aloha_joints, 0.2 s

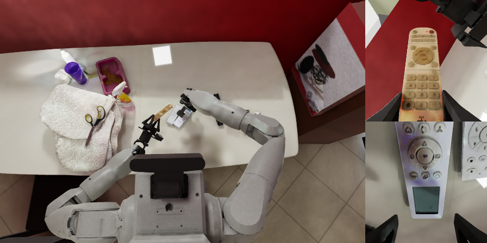R joints -61 -35 89 85 33 -6 73, 596 -105 56, 14 -11 -98, 62 78 0, 64. L joints -3 45 -45 -107 -27 1 -32, 480 99 157, 87 -47 15, -14 -53 -84, 44. Camera 79 -27 1302, 31 -2 -95, -2 -100 1
[-0.053, 0.789, -0.785, -1.875, -0.479, 0.016, -0.556, 0.49, -1.057, -0.603, 1.560, 1.485, 0.574, -0.100, 1.272, 0.71]

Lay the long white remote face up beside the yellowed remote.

[-0.097, 0.741, -0.774, -1.888, -0.377, 0.068, -0.546, 0.00, -1.057, -0.603, 1.560, 1.485, 0.574, -0.100, 1.272, 0.72]
